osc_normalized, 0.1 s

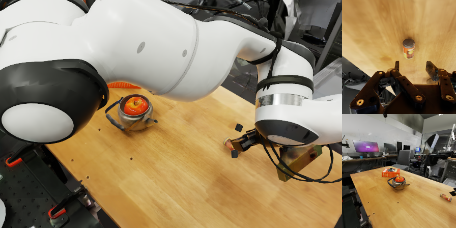R 624 -304 77, 11 55 -82, -98 19 0, 53. Camera 145 -503 701, 48 48 -74, 71 -71 0

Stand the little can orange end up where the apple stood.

[0.001, -0.004, 0.000, 0.000, 0.000, 0.000, -0.31]
